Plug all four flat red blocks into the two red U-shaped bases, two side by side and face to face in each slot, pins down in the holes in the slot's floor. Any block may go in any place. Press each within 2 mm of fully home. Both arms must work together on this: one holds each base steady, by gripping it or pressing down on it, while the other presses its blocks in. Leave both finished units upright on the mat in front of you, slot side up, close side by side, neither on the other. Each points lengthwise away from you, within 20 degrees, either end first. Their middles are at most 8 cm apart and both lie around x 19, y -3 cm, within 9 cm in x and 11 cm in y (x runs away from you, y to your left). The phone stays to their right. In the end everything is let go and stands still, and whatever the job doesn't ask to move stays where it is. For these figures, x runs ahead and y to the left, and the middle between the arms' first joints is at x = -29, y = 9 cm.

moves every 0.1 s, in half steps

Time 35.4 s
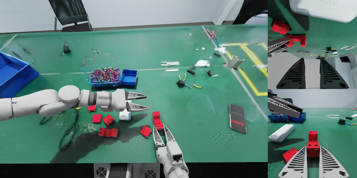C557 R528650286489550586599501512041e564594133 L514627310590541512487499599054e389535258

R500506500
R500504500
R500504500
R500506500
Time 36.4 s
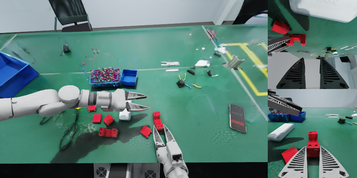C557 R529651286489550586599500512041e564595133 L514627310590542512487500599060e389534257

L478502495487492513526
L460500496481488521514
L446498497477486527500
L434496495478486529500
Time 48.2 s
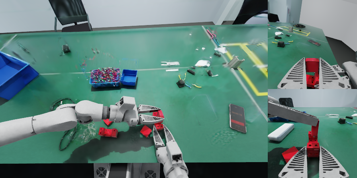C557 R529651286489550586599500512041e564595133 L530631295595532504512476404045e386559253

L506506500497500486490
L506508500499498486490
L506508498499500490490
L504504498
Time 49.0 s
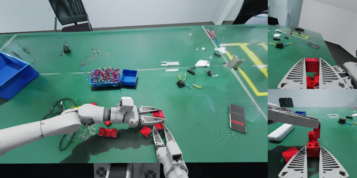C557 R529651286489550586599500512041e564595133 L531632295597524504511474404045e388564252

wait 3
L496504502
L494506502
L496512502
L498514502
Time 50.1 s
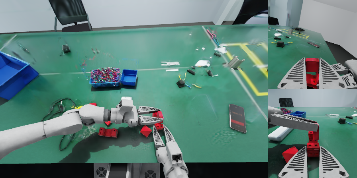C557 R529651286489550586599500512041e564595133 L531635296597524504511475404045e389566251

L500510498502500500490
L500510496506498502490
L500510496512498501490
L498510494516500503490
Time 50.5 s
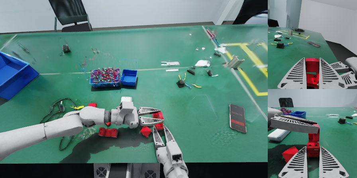C557 R529651286489550586599500512041e564595133 L531636295597524506511481402045e389567251

L498512494516500503490
L498512494516498503490
L500510496516498501490
L500510496514498501490
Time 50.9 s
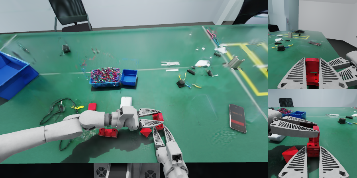C557 R529651286489550586599500512041e564595133 L531638294597524509511493401045e388568250

L498510496512500501490
L498510498512500503490
L498506498506498502490
Le494508494
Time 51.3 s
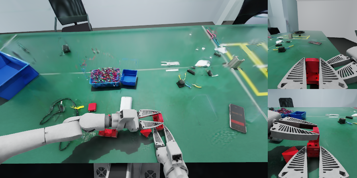C557 R529651286489550586599500512041e564595133 L531639294596525511511500401045e388569250

hold
L498504500
L498504500
L500504500
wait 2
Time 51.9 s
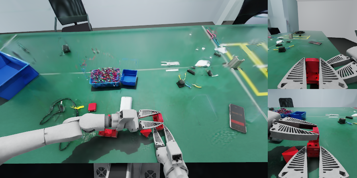C557 R529651286489550586599500512041e564595133 L531639294596525511511499401045e387569249

L500504500
L500504498502500500490
L500506498
L500508498
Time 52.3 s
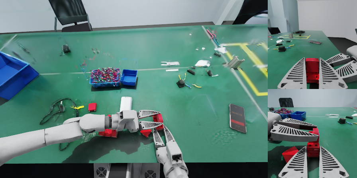C557 R528651286489550586599500512041e564595133 L531640294596525511512500401045e387570249

L500508500
L500508500
L500510500
L498514500
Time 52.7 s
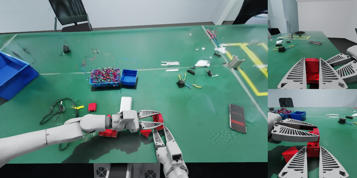C557 R529652286489550586599500512041e564595133 L531640294597524511511500401045e388571249

L498516500
L496518500
L494520498
L494522498
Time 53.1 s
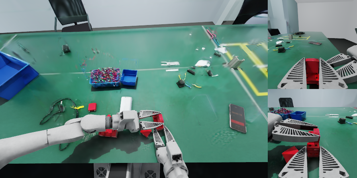C557 R529652286489550586599500512041e564595133 L532640294597523511511500401045e389571249

L494522498
L494522500
L494516498
L494514498
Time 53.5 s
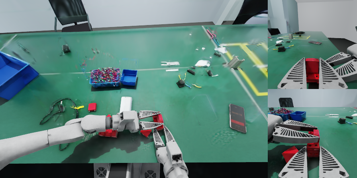C557 R529652286489550586599500512041e564595133 L531642294597523511511500401045e389572249

L496512498
L496512498
L496512498
L496512498
L496512498
L496512498
L496512498
L496512498
L496512498
L496512498
L496514498
L496516498
L494518498
L496514500
L496514500
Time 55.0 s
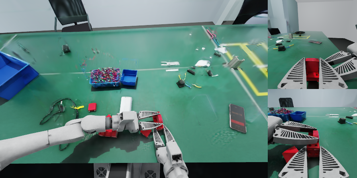C557 R528652286489550586599500512041e564595133 L531642294597523511511500401045e389572249

L496514498
L496512498
L496512498
L496512498
L496512498
L496512498
L496512498
L496514498
L496512498
L496512498
L496512498
L496512498
L498506500
L500500500
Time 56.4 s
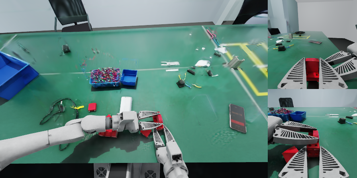C557 R529652286489550586599500512041e564595133 L531642294597523511511500401045e389572249

L500500500500500504522
L500502500500500502522
L500500498500500500515
hold
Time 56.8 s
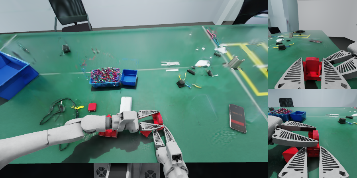C557 R529652286489550586599500512041e564595133 L531643294596525512512500401065e389571249

hold
L502496498
L502498498
L502472498
L502446498
L492450500502506508515
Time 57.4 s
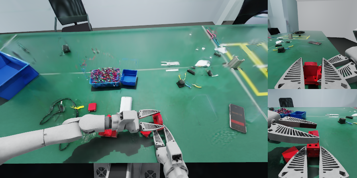C557 R529652286489550586599500512041e564595133 L531637292596525510511501401068e386568250

L486466501505512516515
L476478499507520524508
L470484494507524528500
L464488494510526530500e495438514
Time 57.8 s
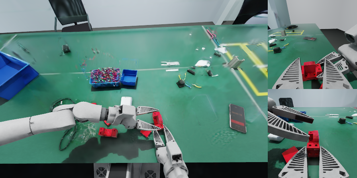C557 R529652286489550586599500512041e564595133 L526634290591541498496505400078e384556253

L459494490512528529500e501444512
L457498490509528528500
L457496490507528528500
L458500494507528528500
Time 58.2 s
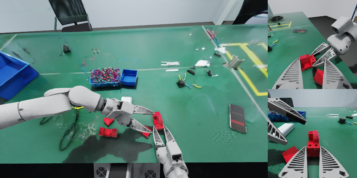C557 R529652286489550586599500512041e564595133 L518635286580558483474508404078e387546256

L458502492507530526500
L464516494507530524500
L472524497505528522500
L486516497503520514500
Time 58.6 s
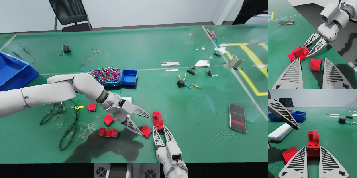C557 R529652286489550586599500512041e564595133 L510639284565570471454505411078e395540259

L494514498503516510500
L494518496503516510500
L496518498503516510500
L498512498502514508500
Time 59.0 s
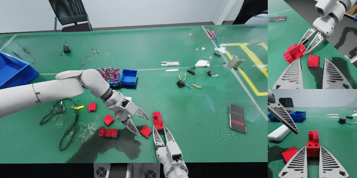C557 R529652286489550586599500512041e564595133 L508643284556575465445503417078e403540261

L500510500500510506500
L500504500500506504500
L500506500500508504500
L498510498500510506500
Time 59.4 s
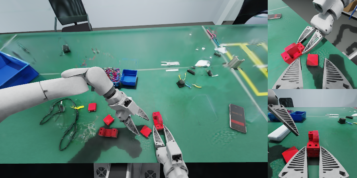C557 R529652286489550586599500512041e564595133 L508644284551577463440501420078e408540261

L500510500500512506500
L500510498500510506500
L502506498500506502500
Le514492501
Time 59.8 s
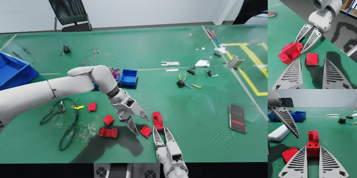C557 R529652286489550586599500512041e564595133 L508647283547579460436499423078e414541262

Le510490499
L506490506
L504492504
L502496504
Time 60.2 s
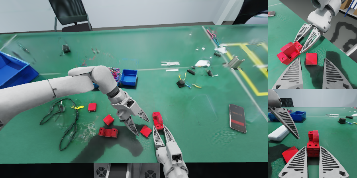C557 R529652286489550586599500512041e564595133 L508646283546579460436499424078e415540262

L502496502
hold
hold
hold
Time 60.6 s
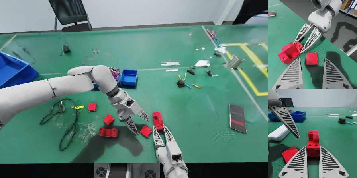C557 R529652286489550586599500512041e564595133 L508646283547579460436499423078e415540262

hold
hold
L502510500500500502481
L502520500500500502481
L500528500500498500492
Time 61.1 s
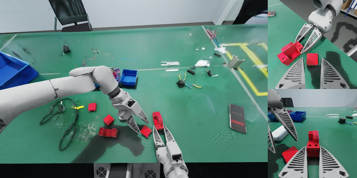C557 R529652286489550586599500512041e564595133 L509647283547579460436499423058e416541261

L498530500
L496528500
L496520502e516502499
L496516502e518498499
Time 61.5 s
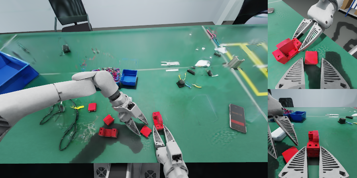C557 R529652286489550586599500512041e564595133 L508652283547579460436499423059e418543261

L502508506
L500510504
L498512502
L498512502
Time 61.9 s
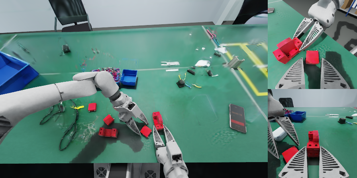C557 R529652286489550586599500512041e564595133 L509653283547579460436499423059e419543261

L498512500
L496512500
L496510502500500502480
L496506502500500502480e510496499
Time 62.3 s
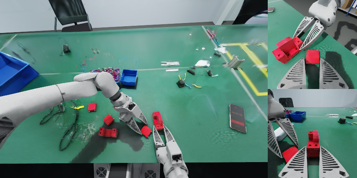C557 R529652286489550586599500512041e564595133 L509655283548578460437499423046e420544261

L496504500500502502491
L496504500502502502495
L496504500500500502495
L496504500500500500495
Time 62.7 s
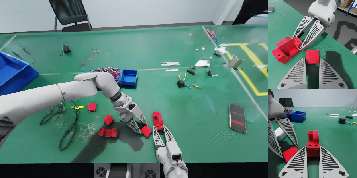C557 R529652286489550586599500512041e564595133 L509655283547579460436500423044e421543261

L496504500500500500505
L496502500
hold
L498502500
hold
L498504500
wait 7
L498490500502502500490
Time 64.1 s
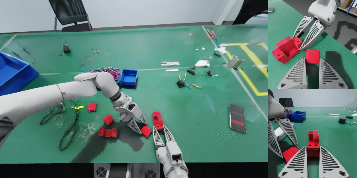C557 R529652286489550586599500512041e564595133 L509655283547579460436500423044e420543261

L498476500504502498490
L504446506509506489490
L507426510515512485490
L515406515521518479490
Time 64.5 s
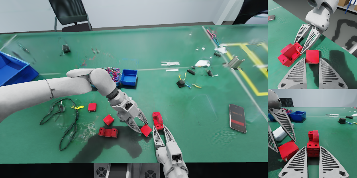C557 R529652286489550586599500512041e564595133 L509645284550578463431509428044e414537262

L523394519527520473490
L529394522529520472490
L529398522529518474490
L529414522529518474490
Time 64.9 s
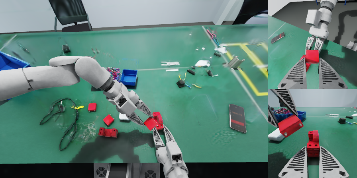C557 R529652286489550586599500512041e564595133 L514626288559575471426535442044e406529261

L527430519529520474490
L523456513531520476490
L518476507531518476490e470512498
L510486499537532478490e484520501
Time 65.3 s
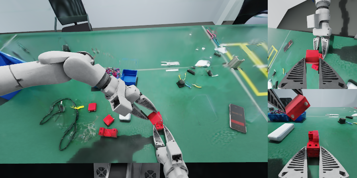C557 R529652286489550586599500512041e564595133 L518619291566572479426558464044e402527260

L504496494543546482490
L504496494553558481490
L508492492559566479490
L505494486559568477490
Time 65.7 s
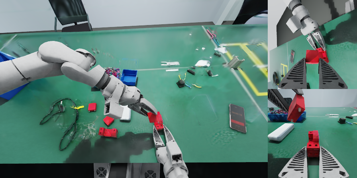C557 R529652286489550586599500512041e564595133 L518619292567571481431570519044e405530261

L503496484561572477490e498520500
L501500484563570479490
L499500484565572479490
L501506488561562477490
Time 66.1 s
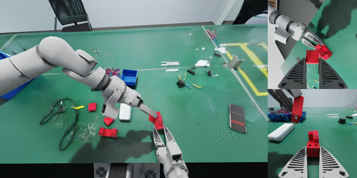C557 R529652286489550586599500512041e564595133 L518620292568571481451563560044e403533261

L508510496557550475490
L518520501551538473490e447534491
L522524499535524478490
L516524499519512485490
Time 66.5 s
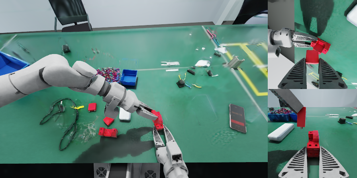C557 R529652286489550586599500512041e564595133 L521624293574566487475546585044e395538259

L512520499515508489490
L510520499516508491490
L508518498514508491490
L506514498512506491490
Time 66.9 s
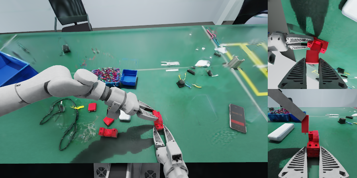C557 R529652286489550586599500512041e564595133 L522629294577563490482537591044e393542259

L506512498510504493490
L504506496504502496490
L504506496506504496490
L504508498510504495490
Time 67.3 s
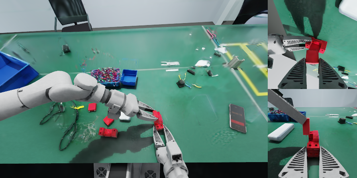C557 R529652286489550586599500512041e564595133 L523630294579561492485532593044e391544258

L504508496510504495490
L502510496510504495490
L502506498506504496490
hold
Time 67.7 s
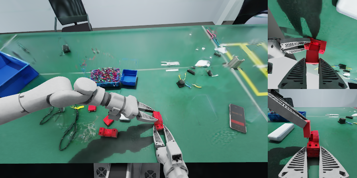C557 R529652286489550586599500512041e564595133 L523632294580559493488527595044e390546257

hold
hold
hold
L502504498498498502490
L504508500498496504490
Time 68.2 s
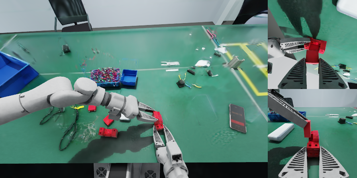C557 R529652286489550586599500512041e564595133 L523632294580560494487528595044e390546257

L504512500
L506512498
L504514498
L502514500
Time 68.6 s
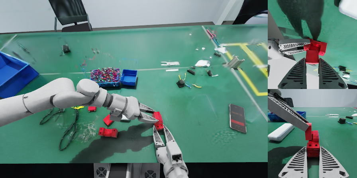C557 R529652286489550586599500512041e564595133 L524635294579561494486528595044e391547258

L502512502
L500510502
L500508500504500500490
L500506498508500502490
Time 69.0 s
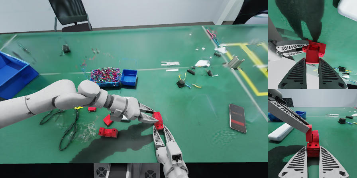C557 R529652286489550586599500512041e564595133 L524637294579561495486526595044e391548257

L502506496514500501490
L502504494516502501490
L502506492516500501490
L502506492516500501490
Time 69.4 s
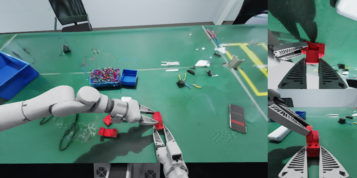C557 R529652286489550586599500512041e564595133 L524638293578562502486515598044e388548256

L502506492516500501490
L502506492516500503490
L502506494514500503490
L502506494512500501490
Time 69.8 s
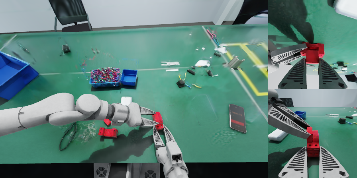C557 R529652286489550586599500512041e564595133 L525639292577563509485505599044e387549256

L500504496508500500490
hold
hold
hold
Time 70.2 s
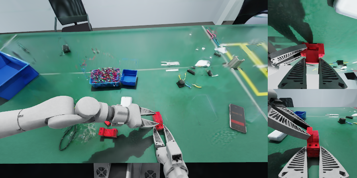C557 R529652286489550586599500512041e564595133 L525639292578562510485502599044e386549255

hold
L502504500500500502490
L504506500502500504490
L502508500
L500510500
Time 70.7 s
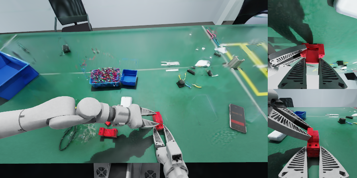C557 R529652286489550586599500512041e564595133 L525640292577563511485501599044e387549255

L500510500
L500510500
L500510500
L498512498
